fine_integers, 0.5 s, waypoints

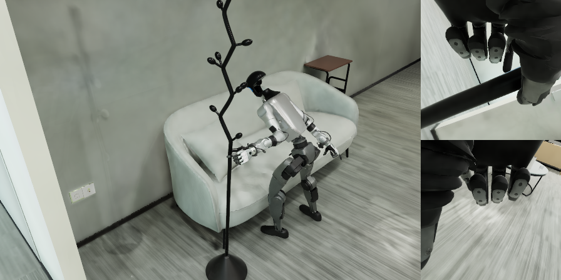R -364 -214 573, 17 -2 -99, 99 3 17, 91, tips -27 -51 133, -35 -166 122, -3 -86 83, 11 -90 81, 23 -97 75. L 13 541 905, 96 29 4, -29 96 -3, 39, tips 1 74 137, 3 128 138, 9 90 84, 21 93 81, 32 98 73. Camera -759 1975 1915, 46 -74 -49, -86 -51 -3
-36444,-21354,57349,20866,21541,1534,9100,-2665,-5078,13273,-3462,-16568,12202,-267,-8577,8330,1051,-9016,8112,2301,-9732,7521,1312,54116,90516,-2466,15120,2057,3894,118,7409,13701,312,12828,13811,863,9024,8427,2126,9274,8060,3163,9807,7267

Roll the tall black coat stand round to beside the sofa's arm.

-36458,-21360,57363,20865,21547,1529,9100,-2665,-5080,13274,-3462,-16569,12202,-267,-8577,8329,1051,-9016,8112,2303,-9731,7527,2573,53592,91329,-1316,15473,1786,0,441,8320,13344,606,11662,13487,860,9025,8422,2126,9274,8059,3162,9807,7267
